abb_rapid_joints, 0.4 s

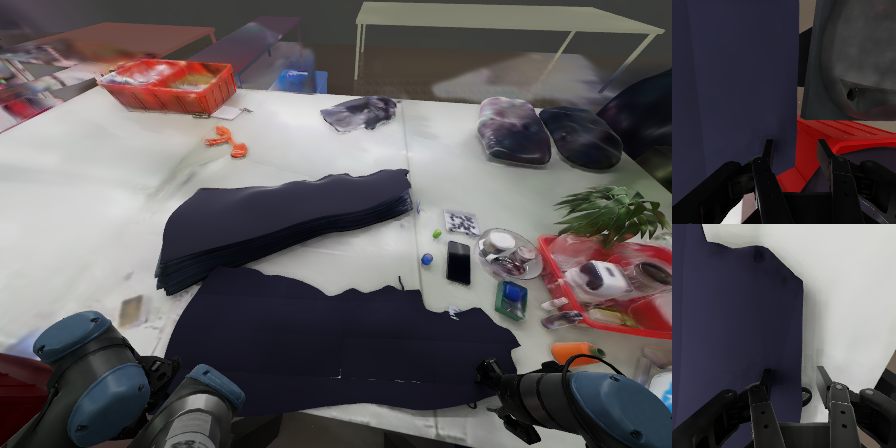R joints -69 -65 -158 -48 90 90, 242 -353 29, 0 0 -100, -94 -35 0, 46. L joints -24 -60 -159 -63 109 146, 97 414 28, -38 -5 -93, -92 -12 38, 47. Camera 215 9 680, 59 9 -80, 15 -99 0
T_ROB_R: MoveAbsJ [-68.8,-64.6,-157.6,-47.7,89.6,89.9], vmax, fine, tool0;
T_ROB_R: g_MoveTo 46.4;
T_ROB_L: MoveAbsJ [-23.7,-59.7,-159.0,-63.2,108.8,146.0], vmax, fine, tool0;
T_ROB_L: g_MoveTo 46.9;

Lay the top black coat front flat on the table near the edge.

T_ROB_R: MoveAbsJ [-68.8,-54.4,-150.7,-64.8,89.6,89.9], vmax, fine, tool0;
T_ROB_R: g_MoveTo 61.5;
T_ROB_L: MoveAbsJ [-23.7,-50.2,-151.6,-80.1,108.8,145.9], vmax, fine, tool0;
T_ROB_L: g_MoveTo 61.5;
